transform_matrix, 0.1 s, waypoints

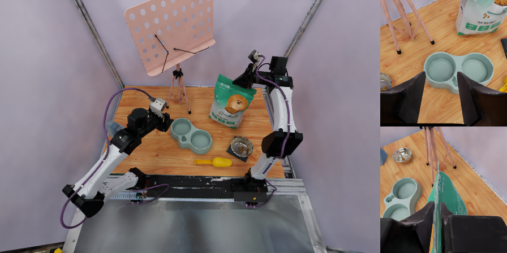R 440 -204 366, 48 84 -25, 86 -51 -9, 9. L 257 135 298, 78 -54 -32, -57 -82 -1, 50. Camera -177 9 941, 51 2 -86, 2 -100 -1
right matrix: 0.206 0.856 0.475 0.440 0.173 -0.510 0.843 -0.204 0.963 -0.091 -0.253 0.366; gripper: 0.009
left matrix: 0.258 -0.569 0.781 0.257 -0.185 -0.822 -0.538 0.135 0.948 -0.006 -0.318 0.298; gripper: 0.050

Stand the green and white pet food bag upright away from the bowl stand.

right matrix: 0.109 0.884 0.454 0.436 0.149 -0.466 0.872 -0.201 0.983 -0.027 -0.183 0.396; gripper: 0.000
left matrix: 0.260 -0.572 0.778 0.257 -0.184 -0.820 -0.542 0.133 0.948 -0.003 -0.319 0.298
